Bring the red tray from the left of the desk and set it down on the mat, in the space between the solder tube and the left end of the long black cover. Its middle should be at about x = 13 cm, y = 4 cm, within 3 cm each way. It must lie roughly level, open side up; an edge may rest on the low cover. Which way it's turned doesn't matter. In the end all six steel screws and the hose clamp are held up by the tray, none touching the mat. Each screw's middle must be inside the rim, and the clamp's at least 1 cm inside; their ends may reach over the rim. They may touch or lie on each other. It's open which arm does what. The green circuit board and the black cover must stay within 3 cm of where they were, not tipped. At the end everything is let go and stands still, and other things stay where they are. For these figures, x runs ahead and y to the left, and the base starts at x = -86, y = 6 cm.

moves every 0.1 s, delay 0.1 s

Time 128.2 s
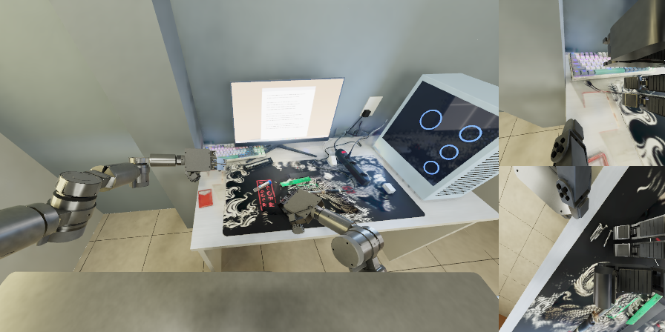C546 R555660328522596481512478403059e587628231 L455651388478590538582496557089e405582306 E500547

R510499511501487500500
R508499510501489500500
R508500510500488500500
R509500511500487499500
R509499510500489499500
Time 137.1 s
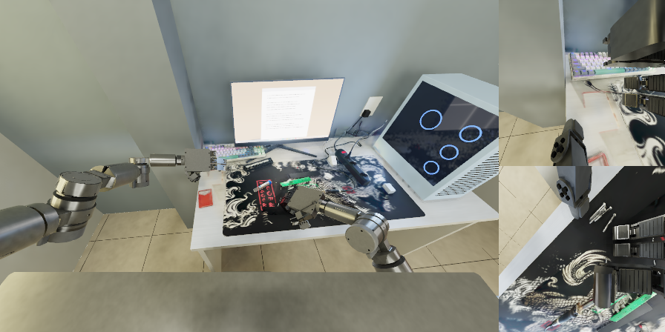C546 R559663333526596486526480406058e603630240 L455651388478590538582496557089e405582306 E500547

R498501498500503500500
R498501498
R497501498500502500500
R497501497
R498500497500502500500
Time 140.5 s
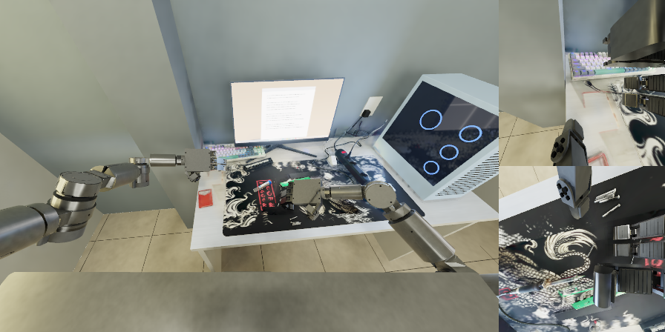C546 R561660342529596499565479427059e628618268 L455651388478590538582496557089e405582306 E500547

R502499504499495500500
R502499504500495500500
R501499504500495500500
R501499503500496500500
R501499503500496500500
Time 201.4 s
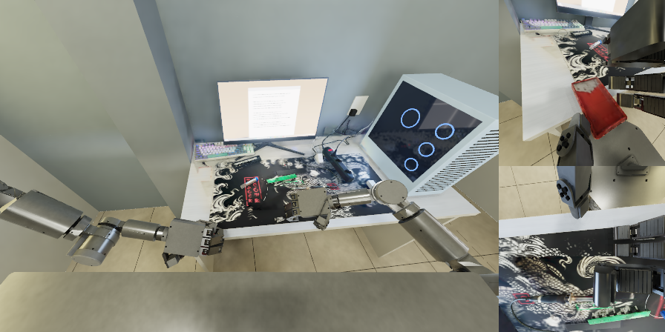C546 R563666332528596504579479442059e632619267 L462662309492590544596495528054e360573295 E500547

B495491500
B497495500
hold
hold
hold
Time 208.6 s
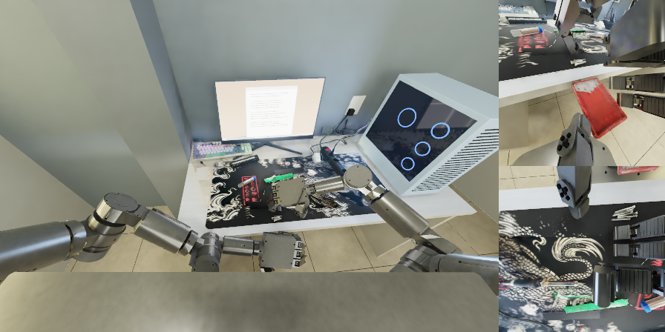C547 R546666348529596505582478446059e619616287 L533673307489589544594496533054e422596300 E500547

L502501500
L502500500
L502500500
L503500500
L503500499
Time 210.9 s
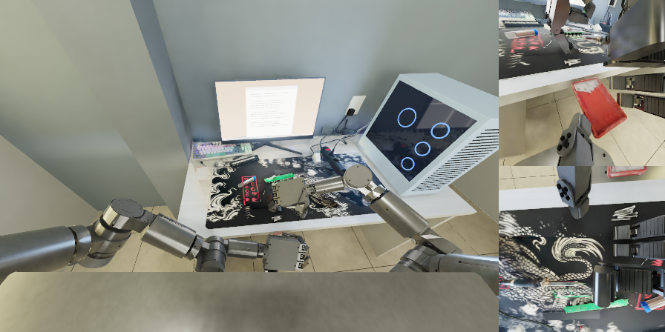C547 R546666348529596505582478446059e619616287 L537674309490587549594493532054e426598298 E500547

L502502500
L502501500501500500500
L502501500502501500500
L501501500
L501501500
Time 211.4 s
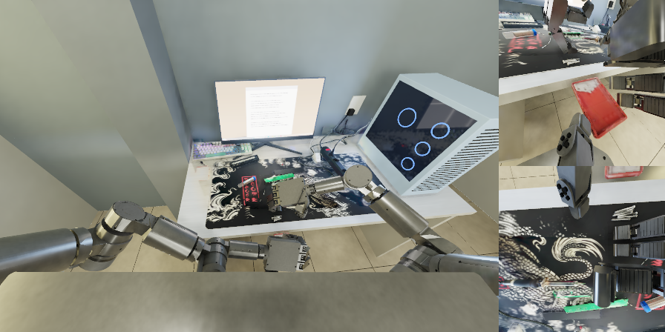C547 R546666348529596505582478446059e619616287 L538675309491586550595492532054e427600297 E500547

L502502500501500499500
L502502500
hold
L500501500
L500502500
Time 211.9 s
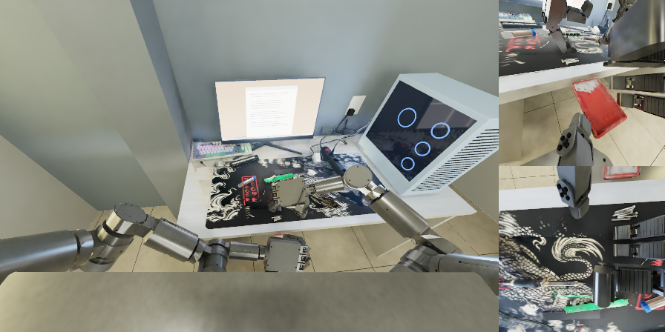C547 R546666348529596505582478446059e619616287 L538676309491585551595491531054e428601296 E500547

L500502500
L501502500
L501502501
L500502501
hold
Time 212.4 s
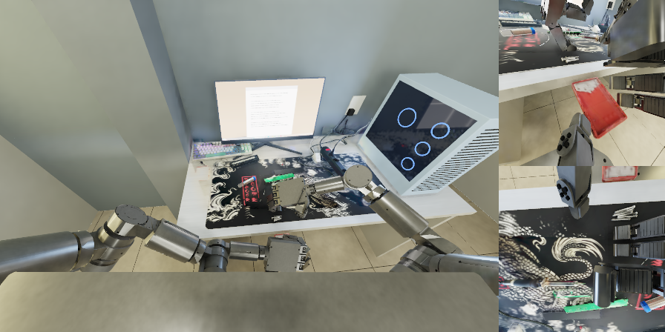C547 R546666348529596505582478446059e619616287 L538678309491585551594491531054e428601295 E500547

L500501501
hold
L500500502
L500499502
L500499502
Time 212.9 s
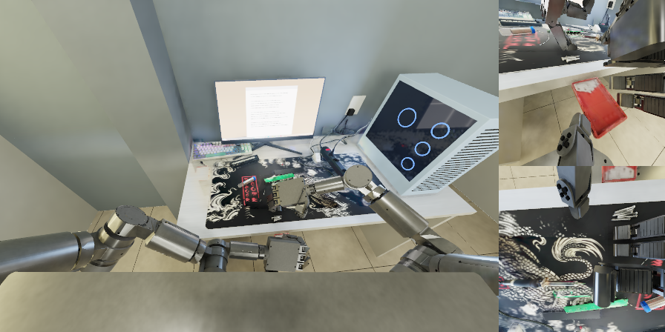C547 R546666348529596505582478446059e619616287 L538678310491586551594491531054e428601295 E500547

hold
L500500502
L500500502
L500500502
L500500502
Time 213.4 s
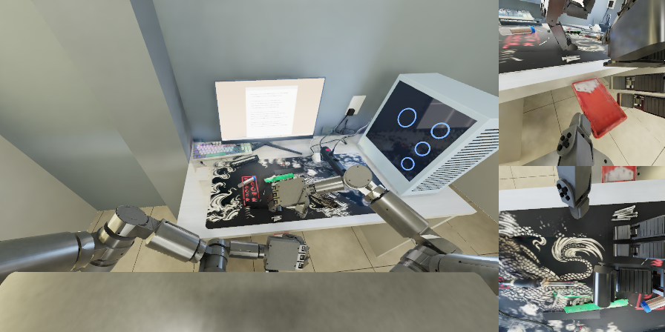C547 R546666348529596505582478446059e619616287 L538678310491586551594491531054e428601295 E500547

L500499502
L500499502
L500500502
L499500502
L500499502
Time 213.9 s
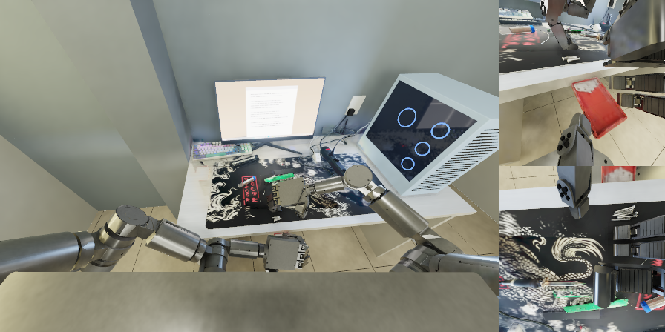C547 R546666348529596505582478446059e619616287 L538679311491586550594491532054e429601295 E500547

L500500502
L500500502
L500499502
L500499502
L500500502
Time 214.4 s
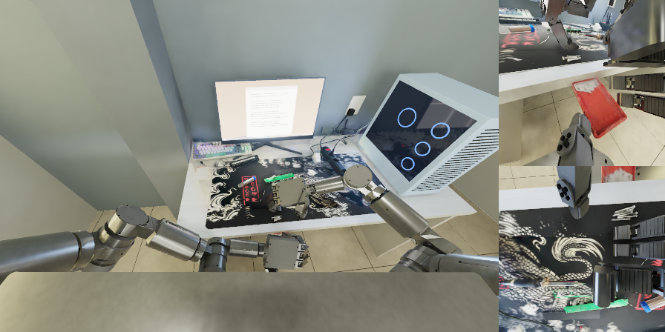C547 R546666348529596505582478446059e619616287 L538679311491586550595491531054e429601295 E500547

L500500500
L500500500
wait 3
R500501500
R499501499500499500500
R499501499
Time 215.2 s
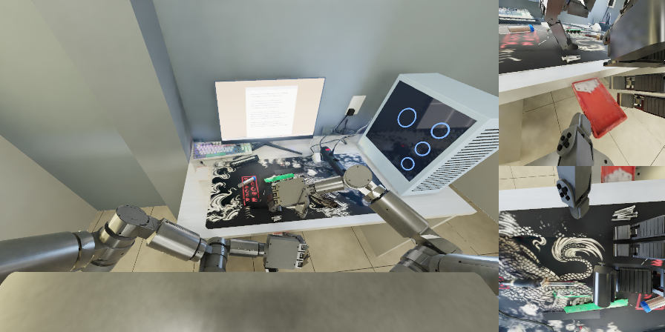C547 R546666348529596505582478447059e619616287 L538679311492586550595491531054e429601295 E500547

R499502499500499500500
R498502499
R498501498500498500500
R499501498
R499502499
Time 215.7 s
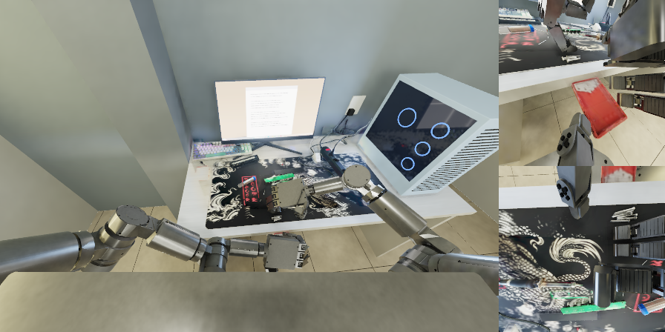C547 R545667347529596506583478448059e618616287 L538679311492586550595491531054e429601295 E500547

R498502499500499500500
R498501499
R499501499
R500502499
R500503500
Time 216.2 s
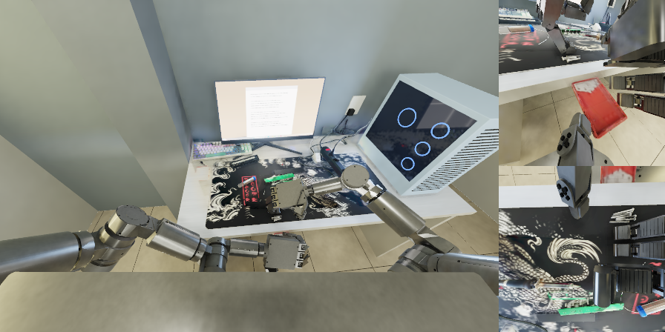C547 R544668347529596507584478449059e618616287 L538679311492586550595491531054e429601295 E500547

R500502500
R500502500
R500502500
R500502500
R500500500
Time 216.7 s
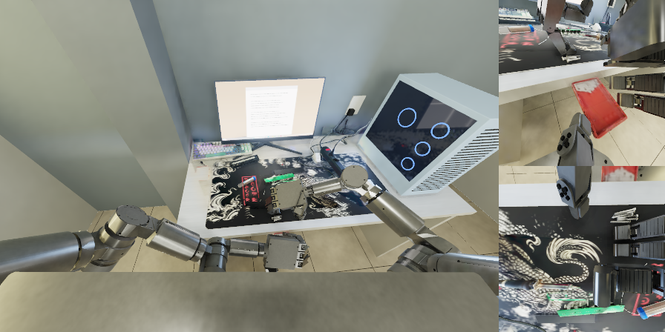C547 R544669347529596507584478450059e618616287 L538679311492586550595491531054e429601295 E500547

hold
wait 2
R500503497
R500505495
R500504491
R501501490
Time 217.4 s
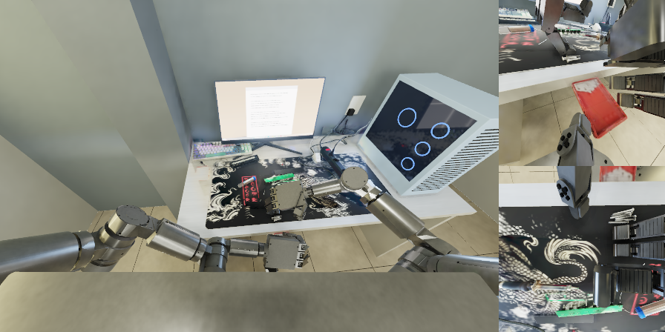C547 R543669345527596507584480450058e618618286 L538679311492586550595491531054e429601295 E500547

R501501491
R501501493
R501501492
R502500492
R501501495
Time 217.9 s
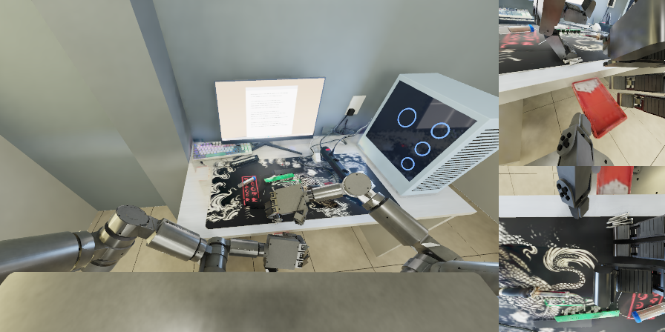C547 R543669341527596507584480450058e619620282 L538679311492586550595491531054e429601295 E500547

R501501496501499500500
R501500494
R501501494
R501501495
R501501496
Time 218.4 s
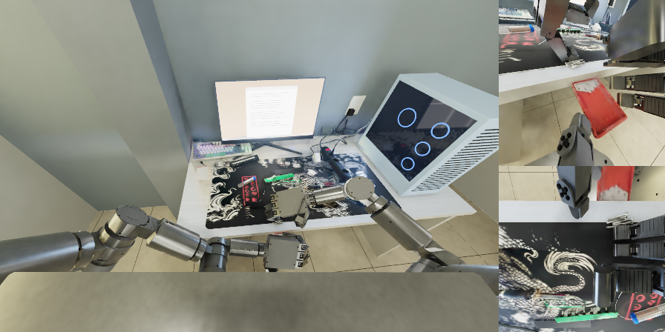C547 R544669339527596509585481450058e621621280 L538679311492586550595491531054e429601295 E500547

R501501496
R501501496
R501501496
R501501496
R500501496
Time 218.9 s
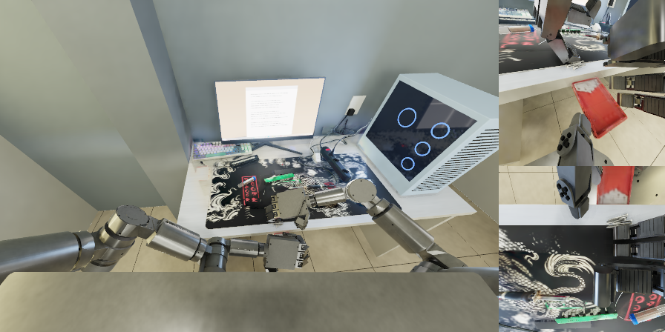C547 R544669337526596509585482450058e621621279 L538679311492586550595491531054e429601295 E500547

R501501497500501500500
R501501497
R501502497
R501501497
R501501496
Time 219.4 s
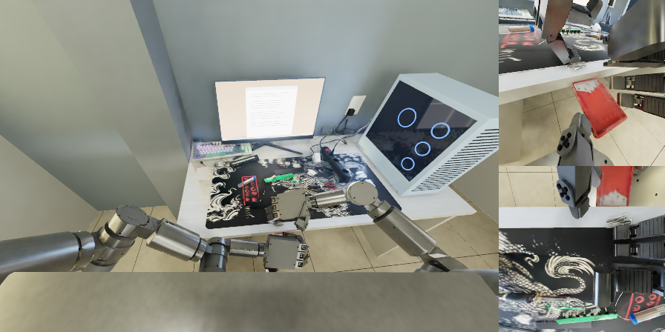C547 R544669337526596510584482449058e622622278 L538679311492586550595491531054e429601295 E500547

R501501496
R500501496
R501501496498500499500
R501501497
R501501497
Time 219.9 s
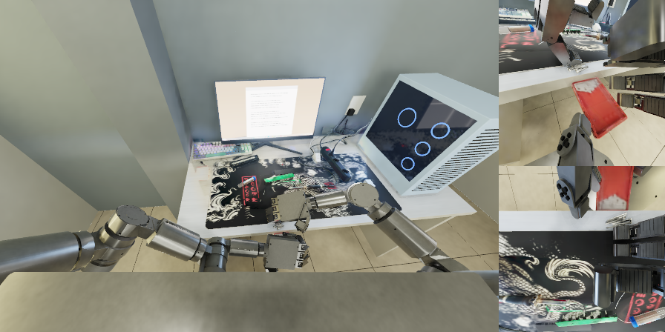C547 R544669335527596509584481450058e622622277 L538679311492586550595491531054e429601295 E500547

R501501497
R501501498
R501501498
R500501498
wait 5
R503500493497500500500
R504500487494500500500
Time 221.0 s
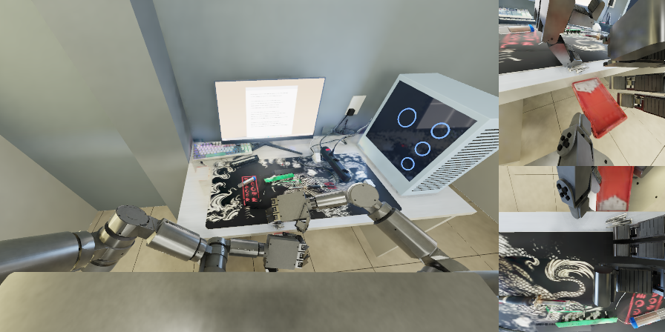C547 R544669334527596508584481450058e622622277 L538679311492586550595491531054e429601295 E500547

R505501485493500499500
R505500485494500499500
R505500485494500499500
R504501487494500499500
R502494496
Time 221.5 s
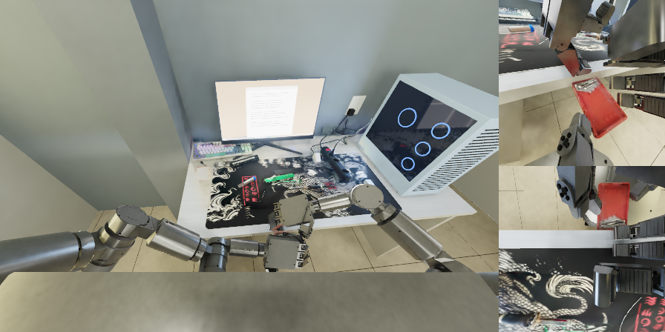C547 R546669327528596498584475452058e624622276 L538679311492586550595491531054e429601295 E500547

R501487501
R500489507502500500500
R499494510
R498497510502500500500
R498497509
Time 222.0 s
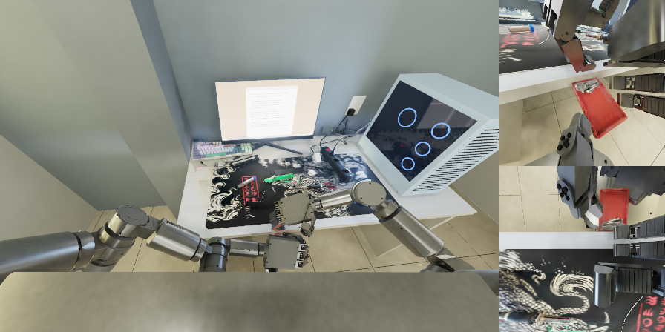C547 R548667329530595497584472453059e624621278 L538679311492586550595491531054e429601295 E500547

R499497508502500500500
R499497507
R499498506501500501500
R499498505
R499498504501500500500
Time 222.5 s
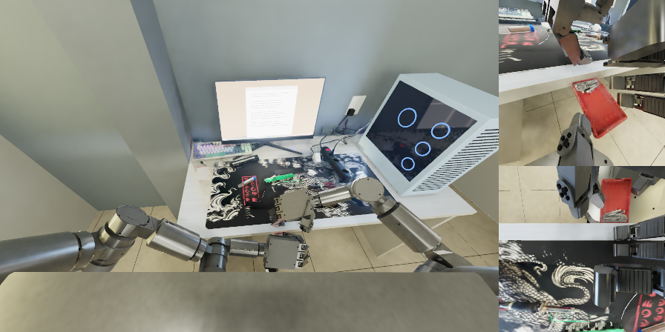C547 R547666332529596499584474452059e623620280 L538679311492586550595491531054e429601295 E500547

R499498505
R499499505
R499498504501500500500
R499498504
R500499504
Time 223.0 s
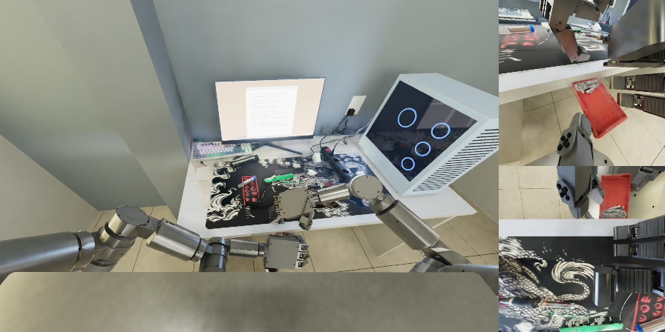C547 R547665334529596500584474452059e623620281 L538679311492586550595491531054e429601295 E500547

R500499503
R499499503501500500500
R499499503
R500499502e504497502
R500499502e504497503
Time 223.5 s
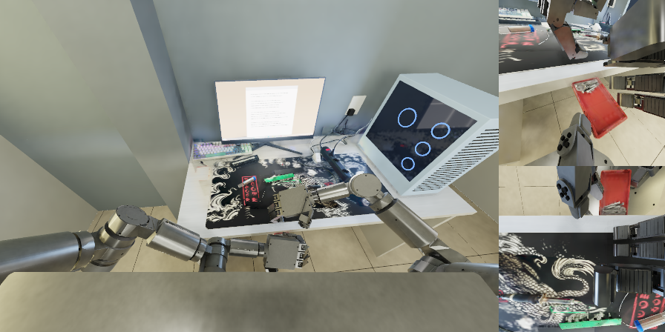C547 R546665336529596501584475451059e622619282 L538679311492586550595491531054e429601295 E500547

R499499503501500500500
R500499503
R500499503
R500499502
R499499502
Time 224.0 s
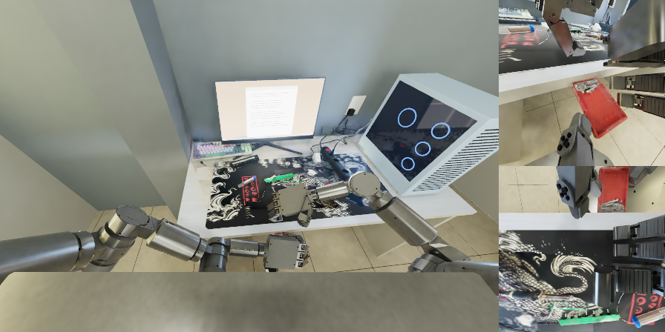C547 R546664337529596502584476451059e623618283 L538679311492586550595491531054e429601295 E500547

R499499503501500500500
R500499502
hold
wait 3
R500496506502504501500 L500497497
R501493511505509501500 L500493494
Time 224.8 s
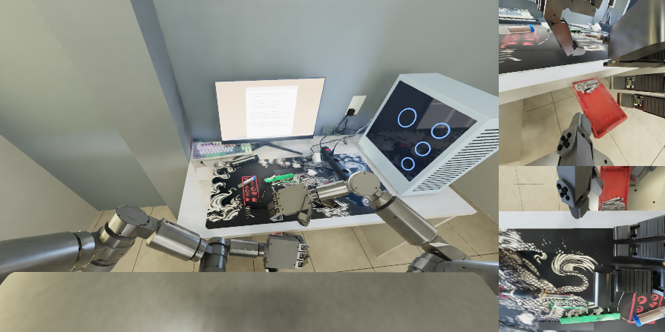C547 R546664338529596503583476450059e623618283 L538679311492586551595491531054e429601295 E500547

R501493512506510501500 L500489496
R501494511505509501500 L500487498
R501493512505509501500 L500486500
R501494510504508501500 L500489500
R501492513505511501500 L498486501
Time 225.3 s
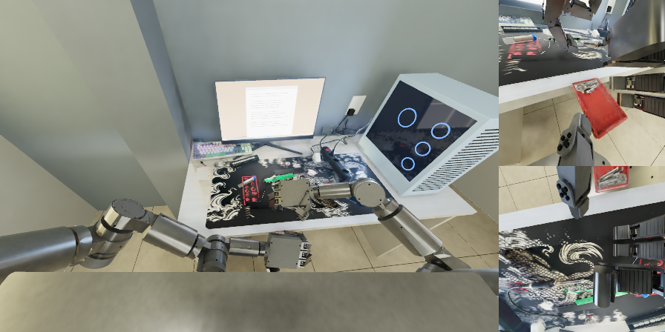C547 R546660344528596507574483435059e622622277 L539672311492585552594490531054e427598298 E500547

R502489518507515501500 L496481502
R502491515507512501500 L493486506498499500500
R501495509505507501500 L491492509
R500495507503506501500 L490494509499498500500
R500495508503506500500 L490494509
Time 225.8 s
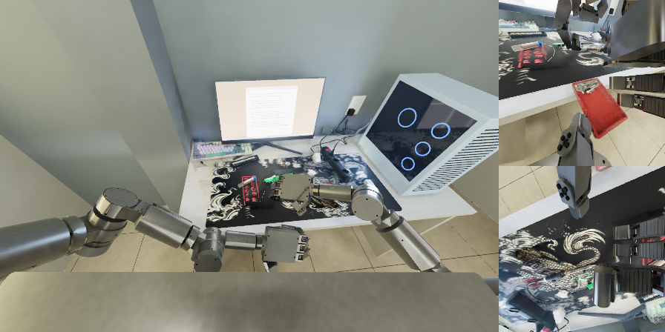C547 R547657351528595511561491421059e618626271 L535666313491586550594491532054e423593302 E500547

R500495508503506500500 L491495509498498500500
R500496506502505501500 L493496508
R500497505502504501500 L493497507499499500500
R501497505502504500500 L491497508499499500500e495491505
R500497505503505500500 L490496510498498500500e495490506
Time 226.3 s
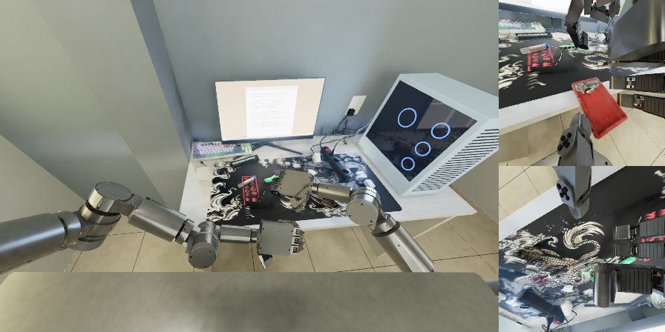C547 R547654354528595512553495415059e613628268 L531664317490587548593492535054e419590304 E500547

R500496506503505501500 L490495511
R500496505502504501500e495502496 L490496510499499500500
R501496505502504500500 L490496510499498500500
R501497506502505500500 L490496510
R500498504502504500500 L493497506
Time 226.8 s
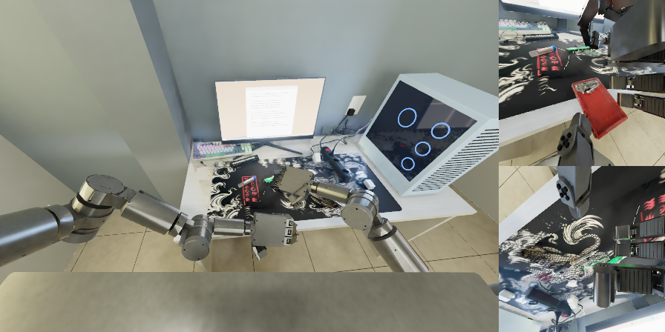C547 R547653357529595514546500411059e609630265 L526662322488588545592493538054e415587307 E500547

R500497504502503501496 L493498507499499500500
R500497505502504501500 L491498508
R500496506502504500500 L490497510499498500500
R500496505502504500500 L490498510e495491504
R501497505502505501500 L490498509499498499500e495491503
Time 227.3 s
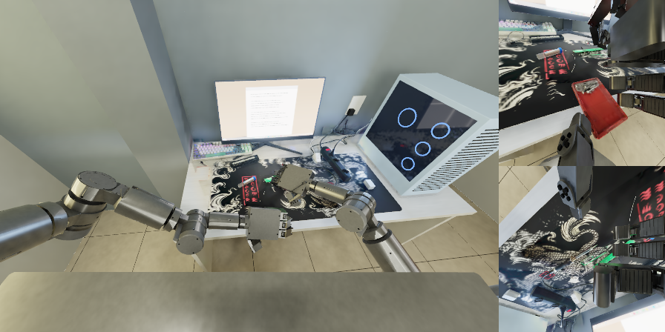C547 R547651360529594516539503408055e604631263 L521660327488589544591493540054e411585308 E500547

R500497505502505501500 L489497510
R500496506503505500500 L489497510499498500500
R500497504502503500500 L493498507
R500498502501502500500 L493499506499498500500
R500498503501502500500 L490499508
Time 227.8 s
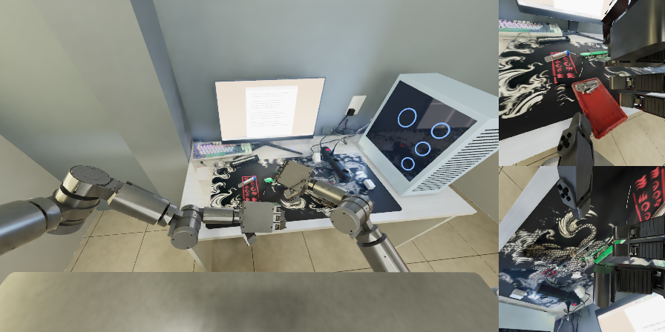C547 R547649362529594518532508406055e598631260 L516659331487590542590493543054e408582309 E500547

R500498503501502501500 L489499509500498500500
R501498503501503501500 L489499509500498500500
R501498503501503500500 L490499509499497500500
R500498503501502500500 L489499510
R500498503501502500500 L489499509500498500500
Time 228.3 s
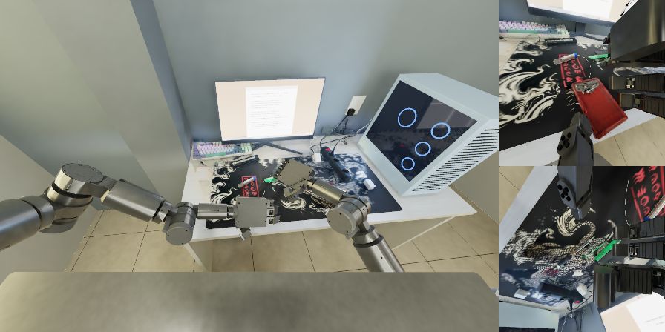C547 R547648364529594518528510405055e595631259 L511659336485590541588493547054e404581309 E500547

R500499502 L493500506
L493500506500498500500
L490500508
L489500510499498500500
L489499509500497500500
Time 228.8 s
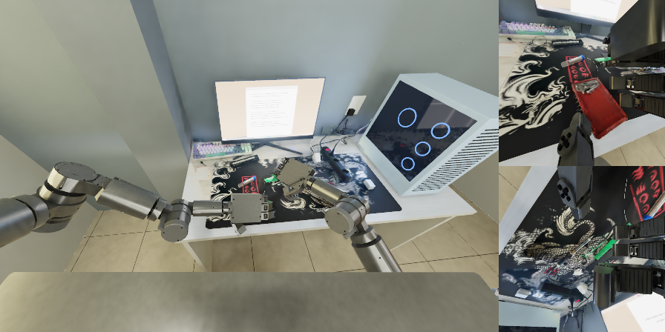C547 R547648365530594518527510404055e594631258 L505659340484590540586493550054e400580310 E500547

L489499509
L489500509499498500500
L489500509500498500500
L492500506
L492500507500498500500
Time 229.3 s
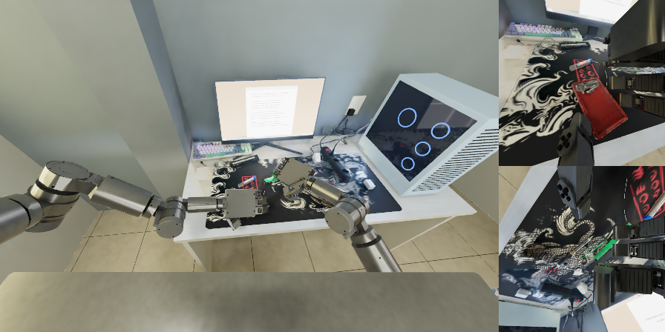C547 R547648365530594518527510404055e594631258 L500659344482590540585493553054e397579310 E500547

L491500508499497500500
L490500508
L491500508500498500500
L492499508
L492500506
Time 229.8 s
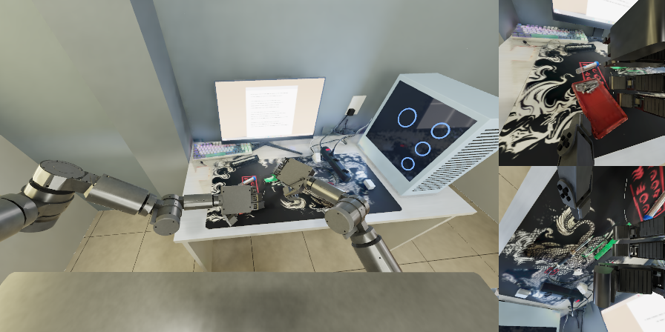C547 R547648365530594518527510404055e594631258 L496658348481590538583493556054e394578310 E500547

L493500505500499500500
L494500505
L494500505499498500500
L495499504
L497500502
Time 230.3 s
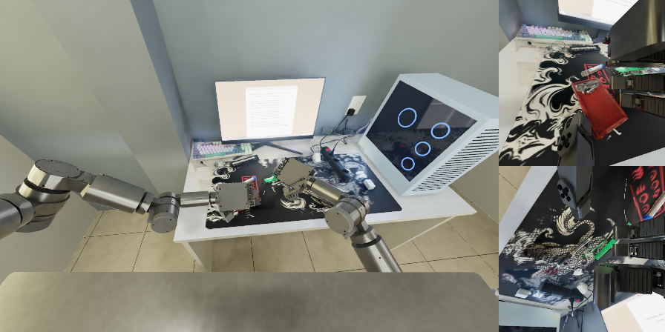C547 R547648365530594518527510404055e594631258 L493658350480590538581493558054e392578309 E500547

L497500502
L497500503
L497500503500499500500
L497500502
L497500502
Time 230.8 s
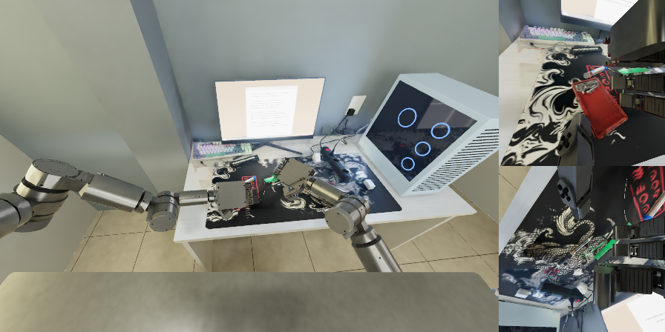C547 R547648365530594518527510404055e594631258 L491658352480590538581494559054e392578309 E500547

L497500502
L497500502500499500500
L498500502
L498500501
L498500501
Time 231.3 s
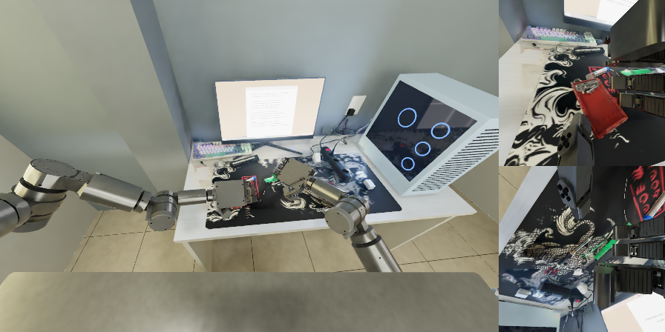C547 R547648365530594518527510404055e594631258 L490658353479590538580494559054e391577309 E500547

L498500501
L499499501
L498500501
L498500502500499500500
L498500502
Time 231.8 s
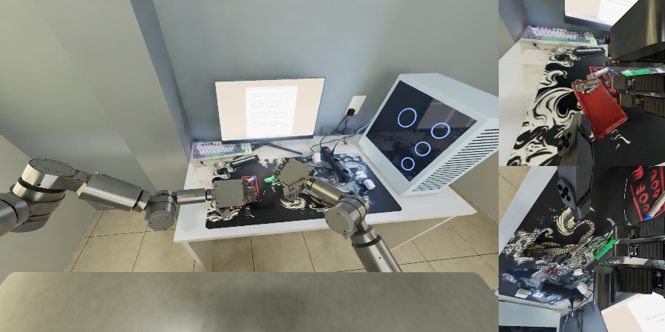C547 R547648365530594518527510404055e594631258 L489658353480590538580493560054e390577309 E500547

L498500501
L498500501
hold
hold
hold
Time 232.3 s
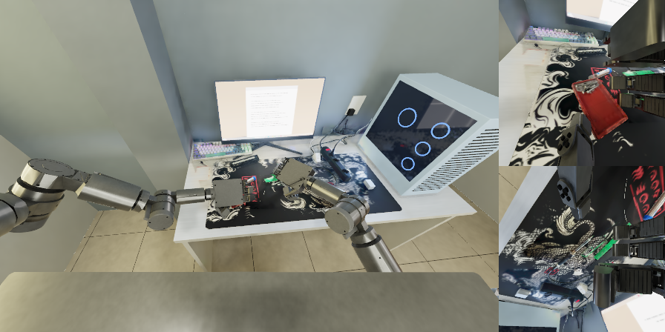C547 R547648365530594518527510404055e594631259 L488658354479590537580494560054e390577310 E500547

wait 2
B503497501
B507494501
B511492501
B515490501
B516489501
B517489501
B517489502
B517489502
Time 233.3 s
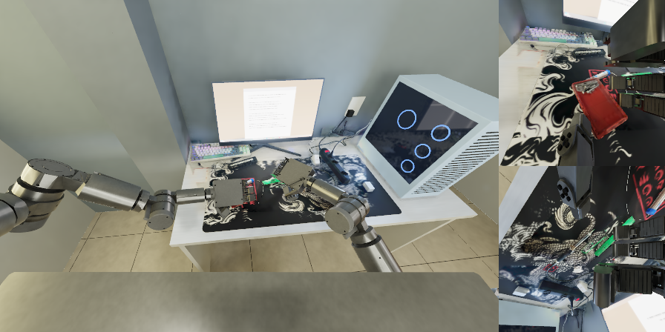C546 R543645357530594518525510404055e588628250 L484655347480590537580494559054e385574303 E500547

B517489501
B517489502
B517489502
B517489502
B517489502
